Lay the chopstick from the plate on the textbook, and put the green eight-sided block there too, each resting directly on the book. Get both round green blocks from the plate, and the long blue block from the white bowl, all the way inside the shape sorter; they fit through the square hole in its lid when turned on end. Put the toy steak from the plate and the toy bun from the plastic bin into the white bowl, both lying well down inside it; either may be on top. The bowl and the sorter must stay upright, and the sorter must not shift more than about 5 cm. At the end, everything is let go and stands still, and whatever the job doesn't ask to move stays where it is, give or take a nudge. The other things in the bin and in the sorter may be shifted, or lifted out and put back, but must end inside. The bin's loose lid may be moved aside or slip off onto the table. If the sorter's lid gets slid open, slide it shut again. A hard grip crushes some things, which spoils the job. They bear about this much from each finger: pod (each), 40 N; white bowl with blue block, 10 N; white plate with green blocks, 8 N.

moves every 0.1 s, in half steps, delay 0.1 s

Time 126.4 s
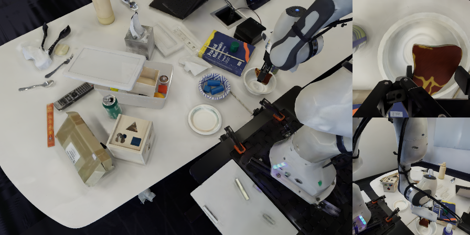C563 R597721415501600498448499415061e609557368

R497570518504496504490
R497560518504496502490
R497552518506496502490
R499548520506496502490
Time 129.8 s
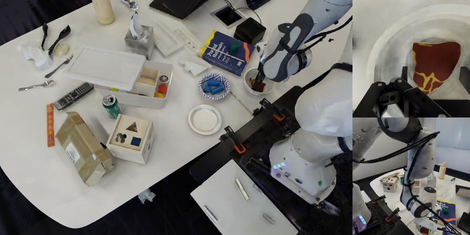C563 R597739417500600499450499414072e605573381

hold
hold
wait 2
R500458500
R500414500
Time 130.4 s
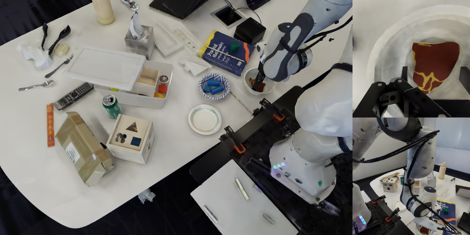C563 R597738417500600499450499414072e605571380

R472378500500498500495
R448356495502496498495
R423384489502492496490
R409420482500492496494
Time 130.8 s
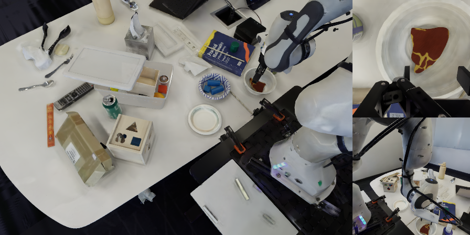C563 R592724418499600499451499413067e607561373

R405456480500492496495
R401478486498496496493
R401486490500496496493
R402488496500498496495
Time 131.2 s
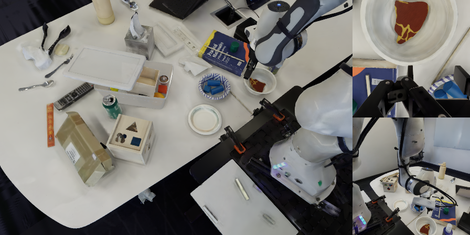C563 R578715415501600499457499410056e600553366

R402486502502498496494
R402484506502498496493
R400484510502498496493
R398484510502498496494
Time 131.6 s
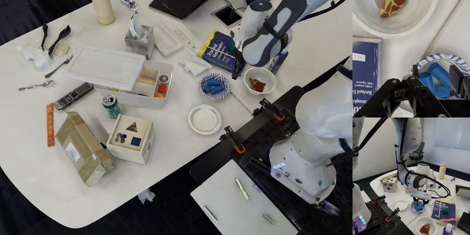C563 R564713413502600498461499408047e593552365

R399484512502498496493
R399486512502498496495
R397486512502498496493
R394486511502498496493
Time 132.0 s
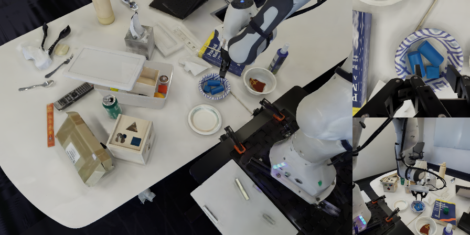C563 R550711412504600497465499406040e587552363

R394488511502498498495
R392490511502498498493
R392492511502498498493
R392494511500500498495
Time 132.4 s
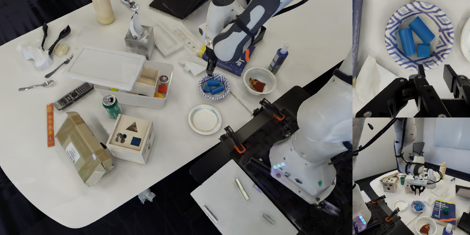C563 R536707411505600498470499405029e582552362

R388498511500500498494
R386500511500500498494
R386504511500498498494
R384506511500498498493
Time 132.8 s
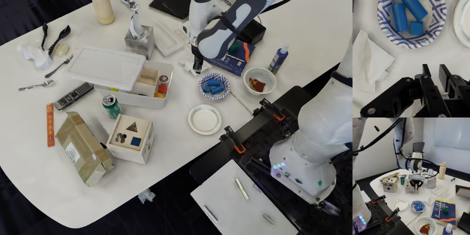C563 R522704410507600498474500403020e577553361

R384506511500498498493
R384506511500500498493
R384506511500500498493
R384506511500500498494
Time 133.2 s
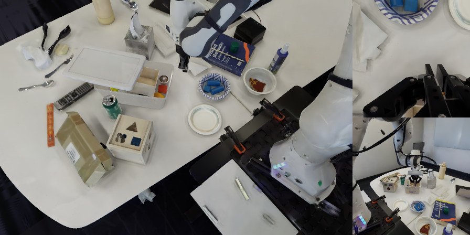C563 R507701409508600498479500402012e571555361

R390508511500500498495
R413512511
R423516513500504498493
R433520514500504498494
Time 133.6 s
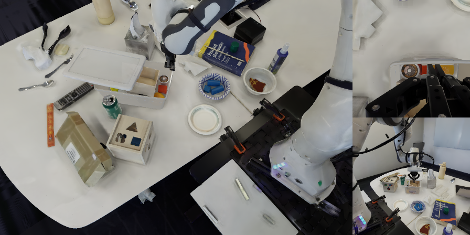C563 R495699408509600498482500402005e566558362

R437520514500504498495
R441520512
R447520511
R453520511
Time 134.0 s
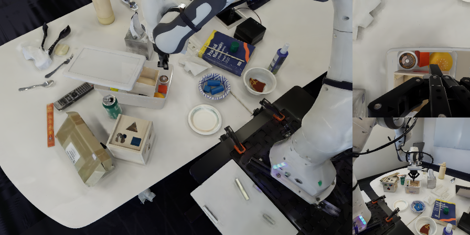C563 R488699409510599498484499401000e563561363

R459520513500506500500
R461518512
R461518510
R463518510
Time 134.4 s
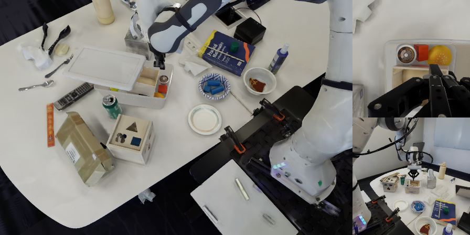C563 R485699409510599497485499401000e561562363

R467520510
R473520510
R477522511
R481520511
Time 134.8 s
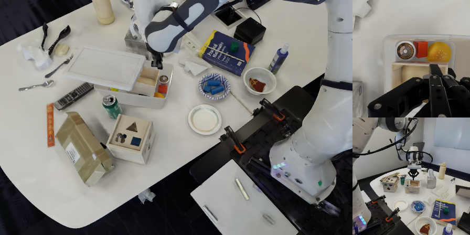C563 R483699409510599497485499401000e560563363

R481520511
R481520509
R485518509
R489516509
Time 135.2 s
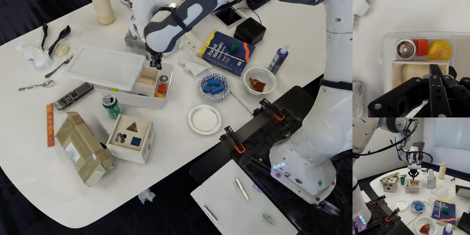C563 R481700409510599497483498401000e560564364

R497510508
R500502508
R504498506
R504494504
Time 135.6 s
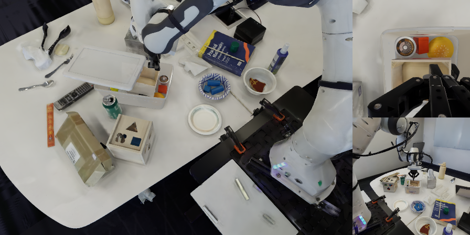C563 R480702410510599496481498402000e558567365

R506496502
R506496500
R506496500
R506496500
R504496500
R504496500
R504496498
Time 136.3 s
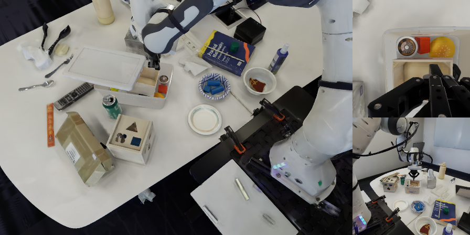C563 R480702410510599497482499402000e558567365

R504496498
R504496498
R504498498
R504500496
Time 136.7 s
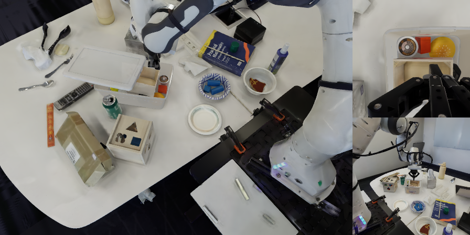C563 R480701410510599497482499402000e558566365

R504500496
hold
hold
hold
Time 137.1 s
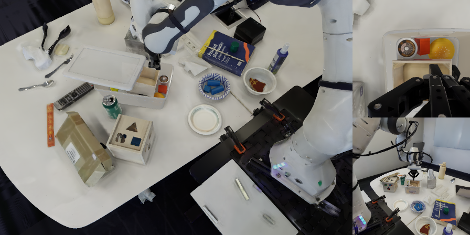C563 R481701410510599497482499402000e558566364

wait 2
R508530500502498508500
R518558497503498518500
R526578496505498524500
R522594495503500522500
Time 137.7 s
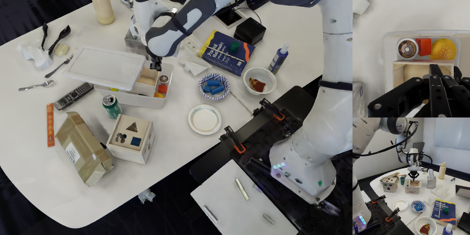C563 R482704410507600499483500402000e559566365

R512602497501500520500
R498604498499500518500
R486606499499500516500
R480606501501500516500
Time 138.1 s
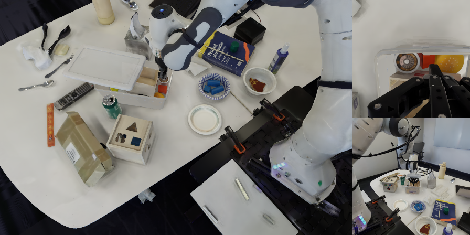C563 R487717409500600500483500401000e559570368

R464580506501500518500
R449554513503500522500
R437528518503500522500
R433514522505502522500
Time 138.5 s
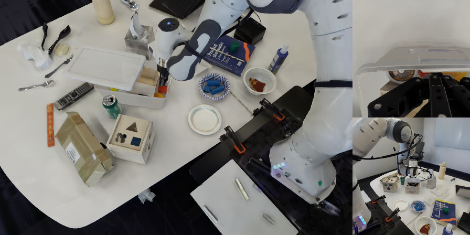C563 R485727408492600500483499401000e557577372

R433508522503502522500
R431508518503500522500
R445512513501500518500
R457514511501500514500
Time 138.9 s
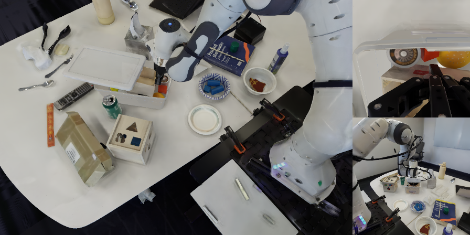C563 R479726410484599503483500401000e556579372

R483516485484498503500
R502516462470498494500
R515518443457496485500
R520518437451496483500
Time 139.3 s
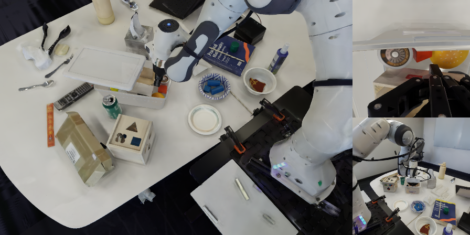C563 R479728406487599497483494402000e558581374

R510524433447496483500
R500530428445498483500
R486540437449500487500
R477546447455500493500
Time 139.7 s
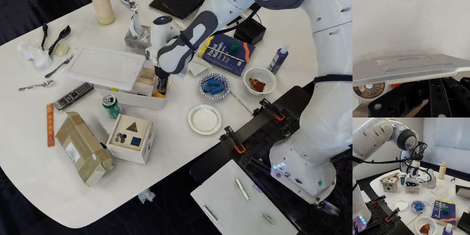C563 R486730395501597474481475405000e562584378

R472554468468500500500
R473556482478500503500
R475554491484500505500
R476542495488500505500
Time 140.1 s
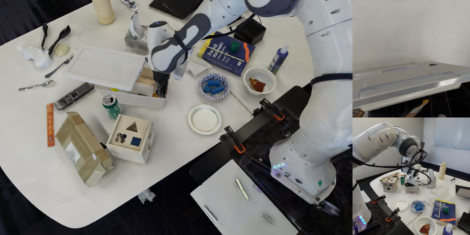C563 R485736390505593463479465409000e561592381

R478528499490500507500
R478516503492500506500
R475510512495498512500
R471508516499498516500
